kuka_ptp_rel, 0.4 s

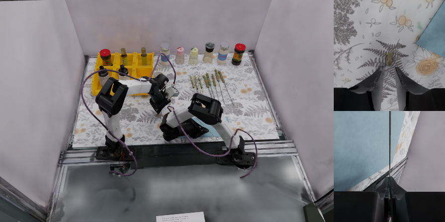R joints 76 125 70 -88 44 61, 138 -155 47, 53 -73 -43, 27 -34 90, 1. L joints -37 95 61 -37 7 20, 256 103 45, 18 -28 -94, -85 -53 -1, 18. Camera -593 17 1155, 61 3 -79, 4 -100 0

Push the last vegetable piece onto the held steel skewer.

R: GRIP(0.0)
L: PTP_REL {A1 -0.12, A2 1.05, A3 0.13, A4 0.93, A5 0.03, A6 0.61}
L: GRIP(17.2)
